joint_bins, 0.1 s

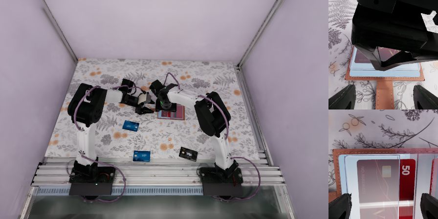R joints 41 125 91 -47 11 42, 362 -42 25, 24 -5 -97, -6 -100 4, 69. L joints -18 124 69 -9 60 60, 364 39 37, -4 -89 -45, -100 4 1, 58. Camera -110 4 850, 49 -4 -87, 0 -100 4

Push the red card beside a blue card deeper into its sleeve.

128 125 132 122 128 127 193 128 128 128 128 128 128 158
